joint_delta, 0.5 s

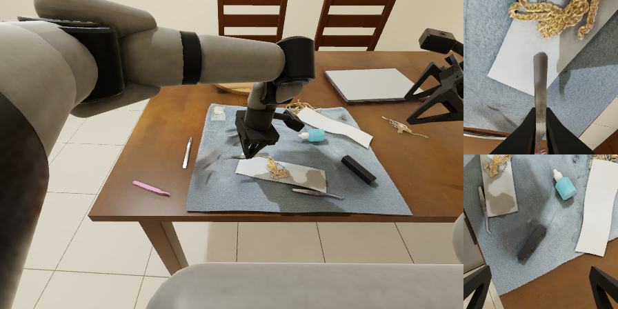R joints 15 86 56 -129 38 50 -86, 456 -306 203, 22 48 -85, 90 -43 -1, 89. L joints -77 15 -75 -96 26 89 -51, 446 20 74, -5 15 -99, -95 -30 1, 9. Torso joints 480. Base. Camera 62 58 469, 69 0 -72, 1 -100 0

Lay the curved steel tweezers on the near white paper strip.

L520408534547616500639491 B500500500
